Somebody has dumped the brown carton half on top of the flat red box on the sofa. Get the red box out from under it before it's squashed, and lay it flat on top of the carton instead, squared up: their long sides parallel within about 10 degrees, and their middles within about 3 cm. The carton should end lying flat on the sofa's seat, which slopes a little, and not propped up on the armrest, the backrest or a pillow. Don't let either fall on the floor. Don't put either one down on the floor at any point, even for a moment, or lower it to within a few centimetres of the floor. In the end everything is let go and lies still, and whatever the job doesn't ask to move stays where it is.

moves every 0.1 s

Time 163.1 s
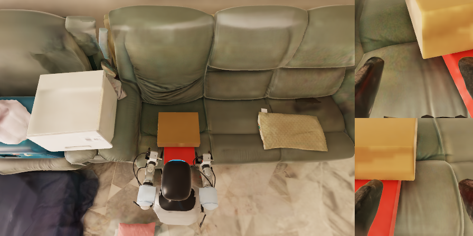C571 R550803294494549587600506503081e548755215 L471810298513553584598508480081e463760222

R497500500500498500495 L501499496501503503500
R494501501500496500495 L503498492502505506500
R486502502500491501485 L505496485503510512500
R481502503500488501487 L506493481505513516500
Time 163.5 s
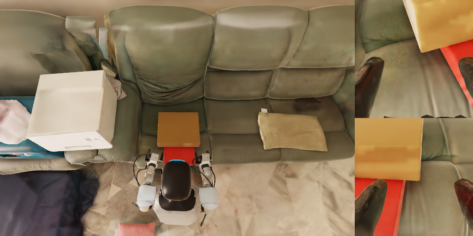C571 R547803294489549586599507509068e548756216 L471810294514553584595517474081e462759220

R474503503501484502476 L508492479506516518500
R470504503501481502482 L509491479507516518500
R467504503500479502472 L510492478507516518500
R467505503500479502481 L510492477506516518500
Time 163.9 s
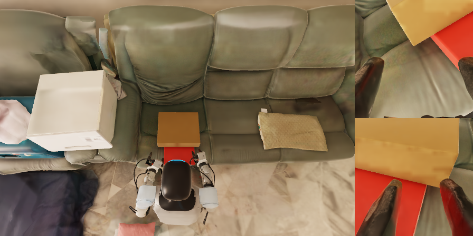C571 R537804296468547582595509531036e550756220 L473808286519550585583538459081e459756214

R467505503500481502475 L510493477506516518500
R469506503500482502484 L510493478506516518500
R473506504500486501484 L512497481506516518500
R476507505500490500492 L515501484506516518500
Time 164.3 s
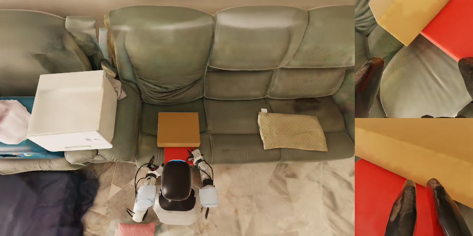C571 R527806298452546575587510549010e550757227 L476806280524548584564557449081e457753209

R479508507499495500495 L517505486505516518500
R480508508 L517508485504516519500
R484508508 L516510484504516520495
R487507507 L517511484504516520495
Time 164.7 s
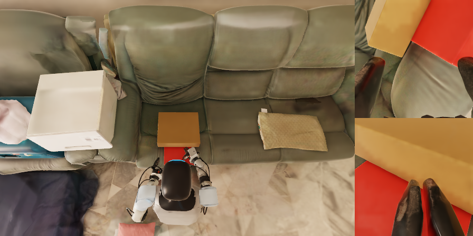C571 R520808301450547573585511552005e548758232 L482808276529548583540573444078e457753209

R490505505500499500495 L517511483504516519495
R493503504500499500495 L517510484504516519500
R496501503 L517511488504516519500
R498500502 L515512492504515518500
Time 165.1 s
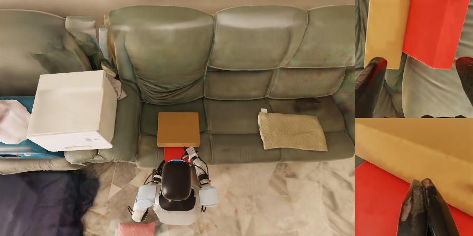C571 R519810302450547572585511552000e547758234 L488811272533550580513582444075e457753210

R498499502 L510510495503510513500
R498498502 L507510496502508510500
R498498502 L506510499502507509500
R498498502 L506510500502507509500
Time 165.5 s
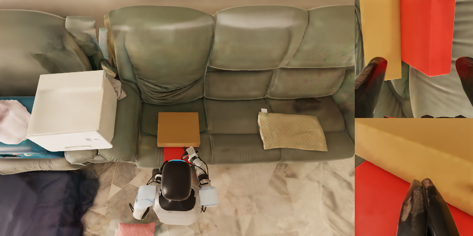C571 R519810302449547572585511552000e547758234 L490814273535551579497585447075e458755212

R498498502 L505510498501507508500
R499499502 L504508497500505506500
L504507498501505506500
L504508499501505507500
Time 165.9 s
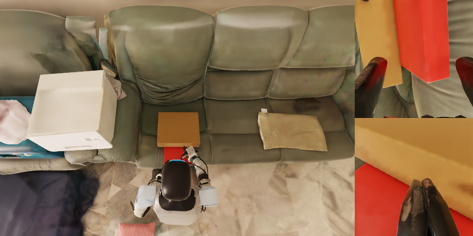C571 R518809303449547572584511552000e546758235 L491816273536552578487585449075e459756214

L504507499501506507500
L503505497500504504500
L501503496
L500503496
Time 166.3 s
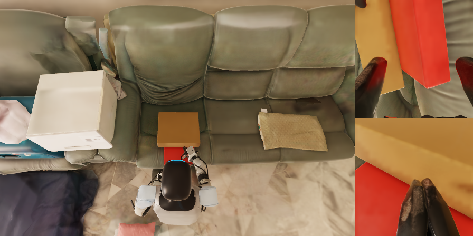C571 R518809303449547572585511552000e546758235 L492817273537552577482585451075e459757216

L501502497
L501502497
L500501498
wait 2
R500500501 L501503502
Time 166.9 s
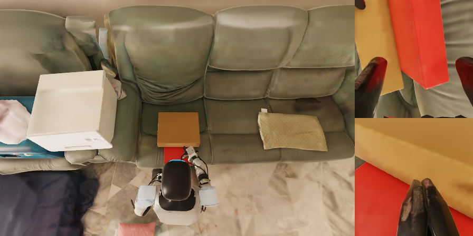C571 R518809303449547572584511552000e546758235 L492817273537553577481585451075e460757216

R500500502 L503504506
R500500505 L506508513
R500501506 L510511519
R500501506 L511514521
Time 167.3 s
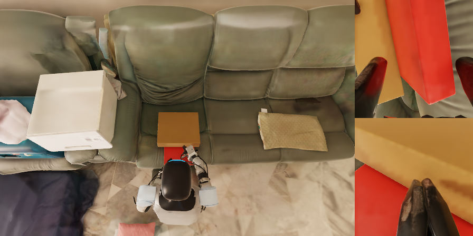C571 R518809304449547572584510553000e546758236 L495820278537553576480585451075e462759221

R501502504 L510515521
R501501502 L507512516
L505510511
L501505505
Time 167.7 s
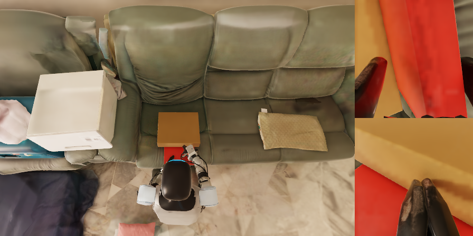C571 R518810305449547572584510553000e546758238 L498824283537554576479584450075e466761228

L501502503
L500499502500499499460
L500499503500499499460
L500498504501499499460
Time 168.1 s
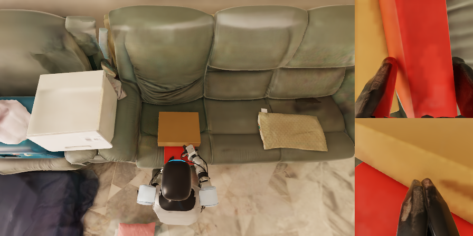C571 R518810305449547572584510553000e546758238 L498824283538552576481585451051e467761228

L500500503499499500460
L500501502499499500460
L500501502499499500460
R500500503 L500499497
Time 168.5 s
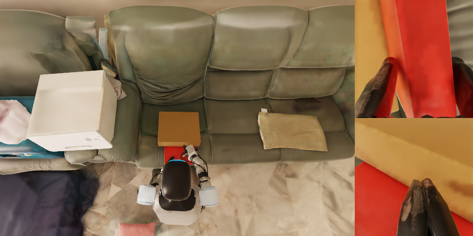C571 R518810305449547572584510553000e546758238 L499824283538552576481585451051e467761228

R500501505 L499496493
R500502507 L499491483497500500490
R501503507 L499490474495500500460
R501503508 L498487466495501500460
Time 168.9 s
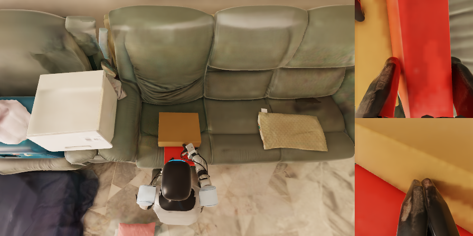C571 R518810307449547572584510553000e546757241 L499820280537552577484585450046e465760223

R501503509 L498485466495501500460
R501503507 L496482464494502500460
R501503506 L495481463494503500460
R509496498502500498514 L493478464494504499460
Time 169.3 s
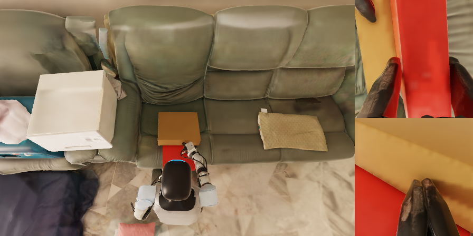C571 R518811310449547572584511553001e545756244 L496812270537554576486584447042e459754211

R517490491504499496509 L493477465495503498460
R524481486507496494519 L493478470496503497490
R525476486509494493512 L494480474496502496490
R524476485509493492508 L494483477497502496490
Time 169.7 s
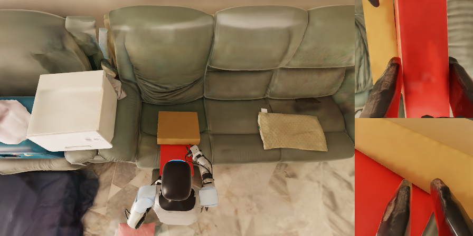C571 R527806304450546573583502555021e552757234 L492804262540555574487583445040e453746203

R525478483511493491515 L492482478497502496490
R527479482512492490514 L489481478497503496490
R524483485511493491509 L490483481497503497490
R526482485512493491516 L490483483497502497490
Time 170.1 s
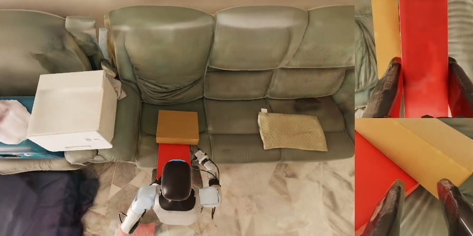C571 R535801298449543574578489561035e558755226 L488798257543555572488582444037e448740200

R529483482513493490515 L488481483497502496490
R528485483511494490508 L488483484497502497490
R525485486510494491515 L489485487497502497490
R523488487509495492515 L491487489497501497490
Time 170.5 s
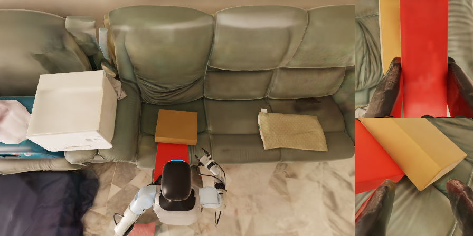C571 R543795292446539575570471565058e563752221 L484792252546556569489581442035e443732199

R523489487508496493509 L491488489497501497490
R520493488506497494500 L493489491498500498490
R518495490505498494500 L494490493
R513497493503499496500 L497493495
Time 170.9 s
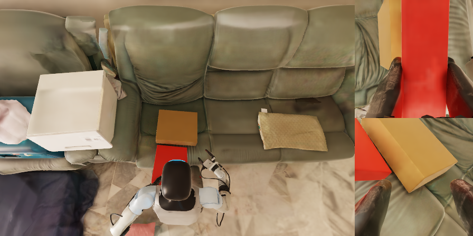C571 R548792288445536575565462566063e566750219 L481790250548557567489579440034e440727199

R512498494502500496507 L497494497500500498490
R513498494501500496507 L497495497
R514498494502500496500 L497494496
R514498494502500496500 L497494496
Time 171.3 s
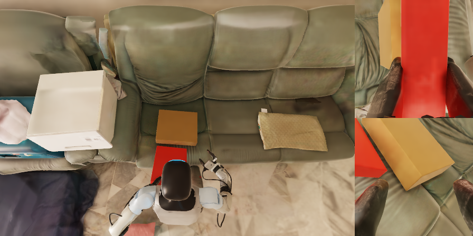C571 R550791287444536575563459566069e567749219 L480789249548557567490579440033e439726199

R514499493502500496500 L497493496500500498490
R513499494501500496500 L498493497
R511500495500500497500 L499494498
R509501496 L500496499
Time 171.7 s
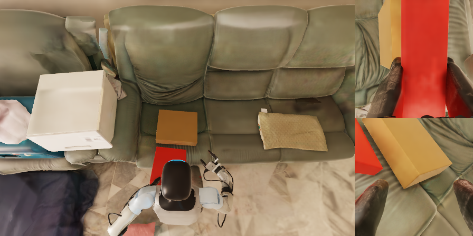C571 R551791286444535575561456566069e568748219 L479788248549557566489579440033e438724199

R508501497 L500496499
R508501498 L500496499
R508501498 L500497499
R508501498 L501497499
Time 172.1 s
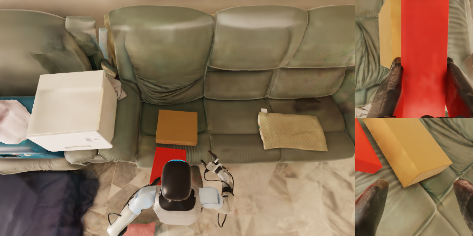C571 R552791285444536575560456566069e568748219 L479788248549557566490579440033e438724199

R506501499 L501498499
R503500499
hold
hold
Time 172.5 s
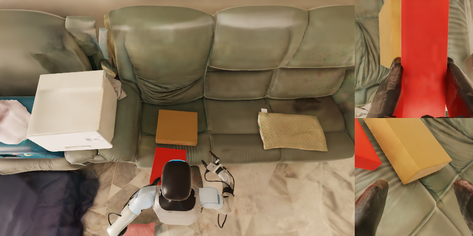C571 R553791285445537575561456566069e568748218 L479787248549557566491579440033e438724199

hold
hold
R499499502503498499500 L499494499503500499490
R497499502506496498500 L497488498505499499490
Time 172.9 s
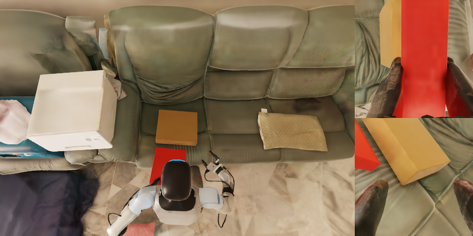C571 R553791285445536575561455566069e568748218 L479787247549556567491579440033e438723199

R493498502511492495500 L494477496511499497490
R490498500514489493500 L491468497517498497490
R487497500516487492500 L489467508520502496490
R486498499516487492500 L487472518520505496490
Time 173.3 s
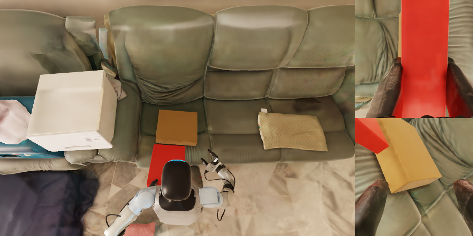C571 R551788288439527575548438562069e568749225 L476777247552541575495589454034e437717199

R485499498516486492500 L489485530517510495490
R485500498515486492500 L490495538513512494490
R489502495509489494500 L493501529508509496490
R491502495508490494500 L495505528505510496490
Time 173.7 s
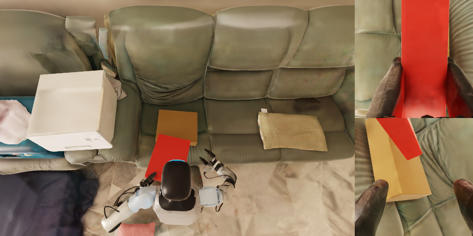C571 R547787289431519570534423554069e569749233 L474775257565527571496595468034e432722208

R490500498511490494500 L497509532505511495490
R490501499509490494500 L497507530504511496490
R489502498509490494495 L496509528503511495490
R489500500511490493495 L496511530503512495490
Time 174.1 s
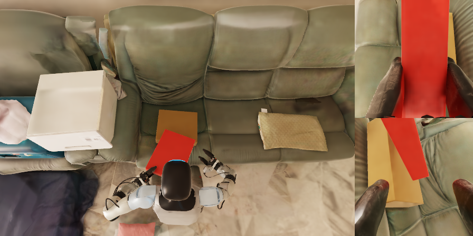C571 R545786289426515566524415547067e570748236 L475778267576520561497596473034e430730218

R490500500510490494500 L497508530504511495490
R491500500509491494500 L496508524502509497490
R492500500508492495500 L496508520501508497490
R493501500508492495500 L497505523503507497490
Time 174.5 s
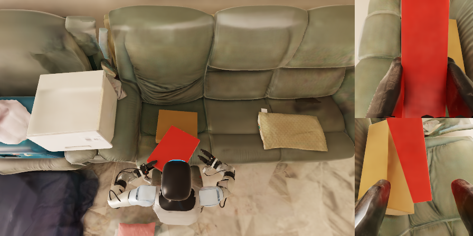C571 R542785290421512560515409538065e570747239 L476781275585514551498597476034e431738229

R493500501507493495500 L496503521503506497490
R495501500505495496500 L496503516502504498490
R495500500506495496500e503495506 L495501515503503498490
R494500501507494496500e503494509 L496499515503502498490
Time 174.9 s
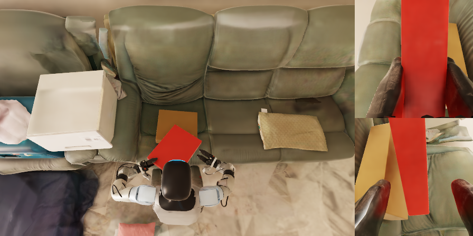C571 R541784290418512556508405531065e570747241 L476784279589512544499597476033e433741236

R493498502508493496500 L496498516504502499490
R492499501507493497500 L497498516504501499490
R495500501506495497500 L497497515504500499490
R495500501506495496500 L497496513504499499490
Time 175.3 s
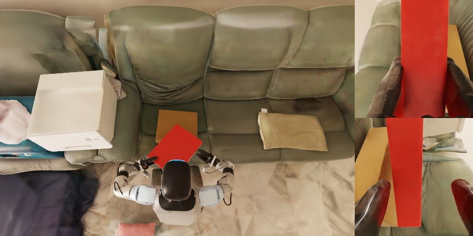C571 R539784291415510552503403523065e571745243 L476785280591511541499597477033e435743240

R496500501506495496500 L496494511504498499490
R496500501505495497500 L497493511504498499490
R497500501502497498500 L498492512504498499490
L497493512504498499490
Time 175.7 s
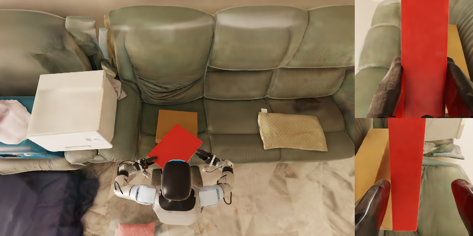C571 R538783291413510549500402519065e571745244 L475785281591510541499597478033e435743240

L497494510503498499490
L498495507502498499490
L500498503
L500498502
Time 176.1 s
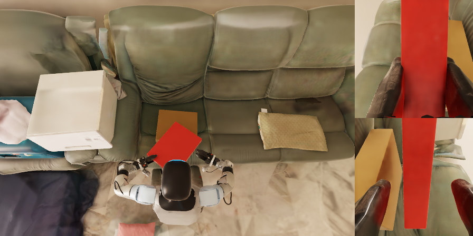C571 R538783291413510549500402519065e571745244 L475783283590509542500598480033e435743241

hold
hold
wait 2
R495502503500500500495
R489503505500500500495
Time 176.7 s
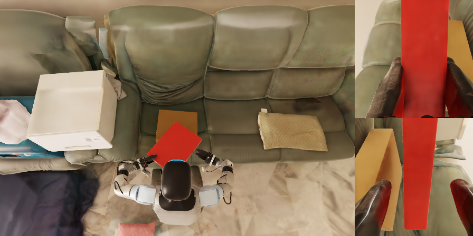C571 R537784292413510548499402519062e570746245 L475783283590508543500598480033e435743241

R478505510499501500491
R470506514499502500494
R472503515500502501494
R478501512
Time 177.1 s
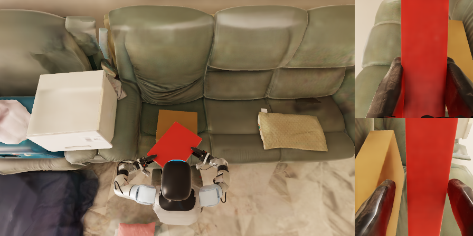C571 R528786295414512549499402521054e566748246 L475783283590509543500598480033e435743241

R489500507501501500492
R494499504501500500493
R497497502
R497498501
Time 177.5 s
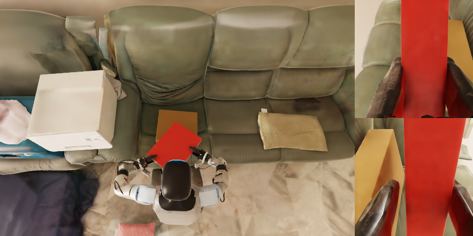C571 R527786297414512549498402521047e565749246 L475783283590509543500598480033e435743241

R498498500
R498499500
R498499500500500501460
R499499500500500501460
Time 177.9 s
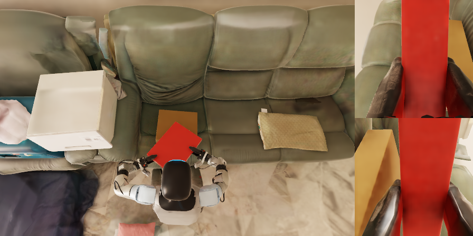C571 R526786297414512550499402521033e565749246 L475783283590509543500598479032e435743241

R499500500500500500467
R499500500500500500470 L500500500501500500470
R499500500500500500471 L500500500501500500470
R499501500500500500471 L500501500500500500470
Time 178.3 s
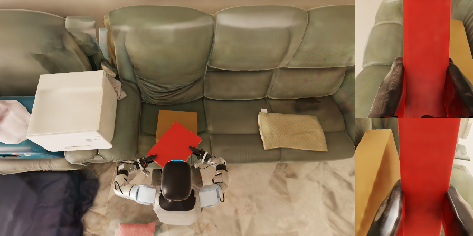C571 R526786297414511550499402520030e565749246 L475783283590508543500598480031e435743241

L500501500500500500524
L501501500500500500524
L501501500500501501520
R500498500 L501503499
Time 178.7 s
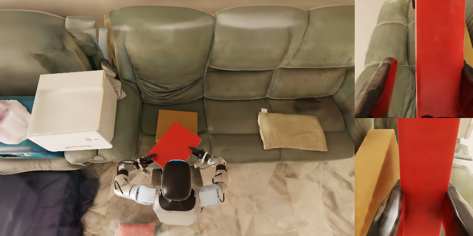C571 R526787297414513550498402521030e565749246 L475782284590507543502598481054e435743241

R500497500 L500503499
R500497500 L499503499
R500497500 L499503499
R500497501 L493502496
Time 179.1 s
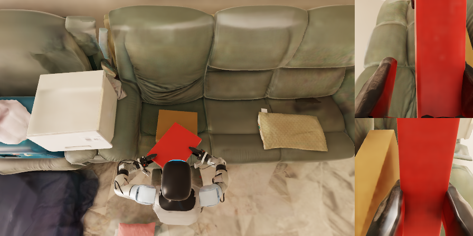C571 R526787296414513549498402521031e565749246 L475783284590507542501598481054e435743241

R500498501 L486501492
R500499503500503501490 L475499486499499500507
R501499505500505500490 L467499480499498500507
R500499505501505500490 L475500484
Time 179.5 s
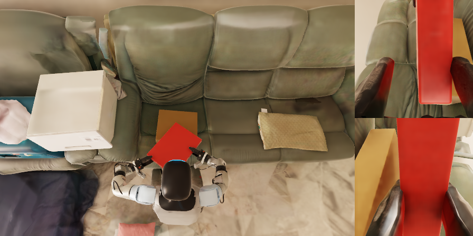C571 R526787296415514551498403522031e565750244 L467782280590507544502598481060e433741240

R500499509502510499490 L482500485499494501505
R499501512501514498490 L487498483499489501505
R500501516502520497490 L490495484500483500507
R502499520503522497490 L496491489502480500500
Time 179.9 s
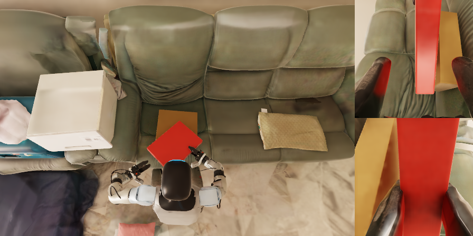C571 R526789298423517562498403523031e563752239 L463782273585510552502597478066e431738233

R502500521503523496490e489509479 L499491495503482500500
R502501522502523496490e486508484 L499492498503486500500
R498503523500522496490 L499495501503492500500
R494504523499522497490 L499499500501496500500
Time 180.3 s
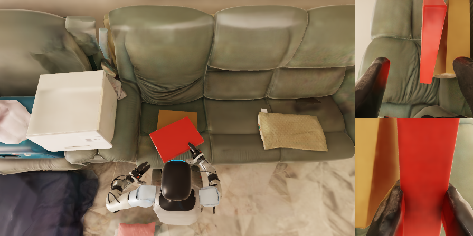C571 R526791305445520581500403523030e557756232 L462779272574507567506598483069e430735224

R494505526498522496490
R495507527497522495490 L500502498
R493508526496520495490 L500502497
R492507523497518496490 L500502497
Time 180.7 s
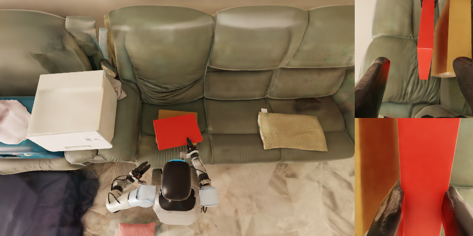C571 R524793314469524592504404527030e546758234 L462779272574507567506598483069e430735224

R494507517498514496490 L499501498
R495506513498511496490
R494504511499508496490
R492501510499506497490
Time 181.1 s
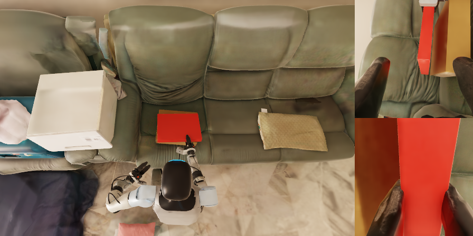C571 R524796319484529594506405530030e540758238 L462780271573507568506598482069e430735224

R491500509500505497490
R491499508500504498490
R490499508501504498490
R490498509501504498490
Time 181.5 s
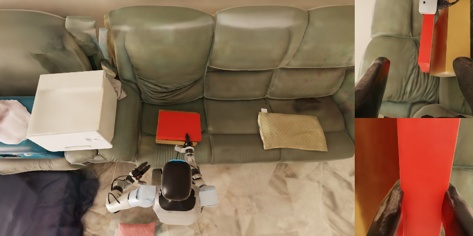C571 R524797321492531595507405532030e536757241 L462780271573507568506598482069e430735224

R491497507501503498490
R491497504
R492495502502498498490
R491493503503497498490
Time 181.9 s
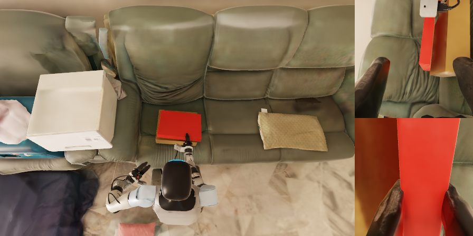C571 R524799322496533594508406533030e535757243 L462780271573508568506598482069e430735224

R489492503503497499490
R489492503503497499490
R491493503502497499490
R494495502
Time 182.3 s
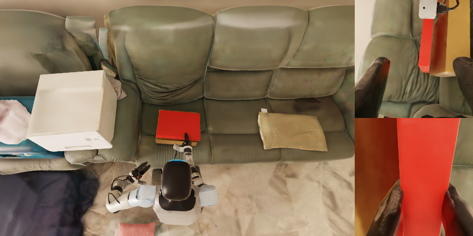C571 R522797323495531595506405531030e534757243 L462780271573508568506598482069e430735224

R496497502
hold
hold
R500502499
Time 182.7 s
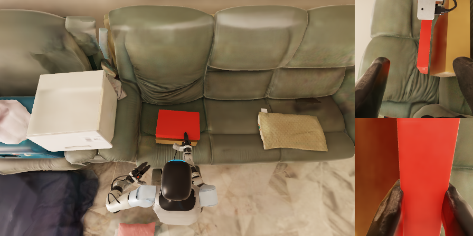C571 R521796323494530595505405530030e534756243 L462780271573508568506598482069e430735224

R500502499
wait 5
R499502503499500500490
R497505506497500501490
R498507508495500501490
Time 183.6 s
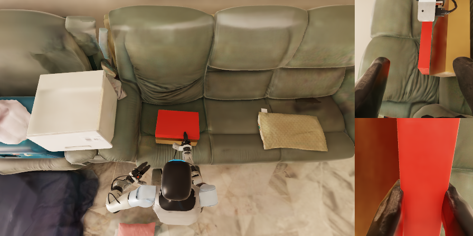C571 R520797324493532595505405532030e534756245 L462780271573508568506598482069e430735224

R499509507495501501490
R500509503494501501514
R502509500494501501508
R502509499491501501523
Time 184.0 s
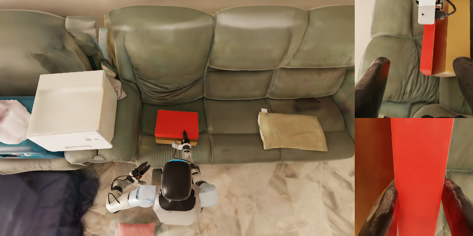C571 R520799326493537593505407537042e533755248 L462780271573508568506598482069e430735224

R502513499487501501515
R503510492488501501517
R505507485490501501509
R506500474495501500505
